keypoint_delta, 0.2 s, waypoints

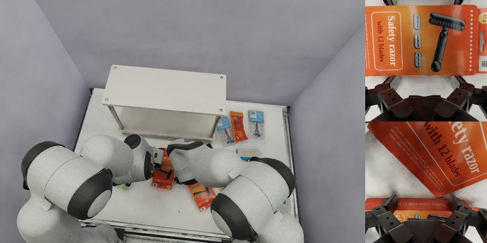R -2 1164 284, -45 89 9, -16 2 -99, 85. L -119 1161 303, 17 99 -3, -18 0 -98, 85. Camera 1177, 2 90 43, 100 -2 0

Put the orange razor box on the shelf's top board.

R479500505495499497495496497 L523499497499499499504500498
